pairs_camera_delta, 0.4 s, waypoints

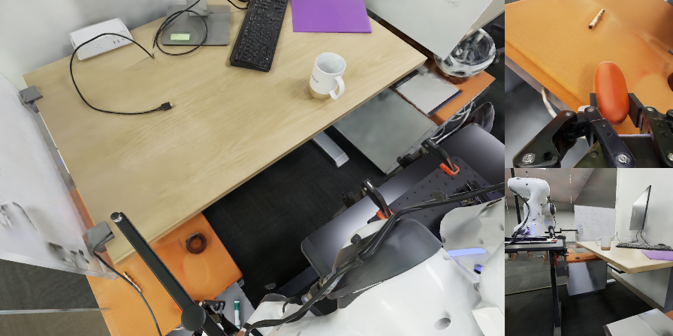R -162 401 765, -71 -15 69, 31 -94 12, 38. Camera 676, 1 -45 -89

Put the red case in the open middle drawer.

position x=+34 y=+55 z=-30 rotation rx=+10.9 ry=+9.5 rz=-15.5 grip=-38
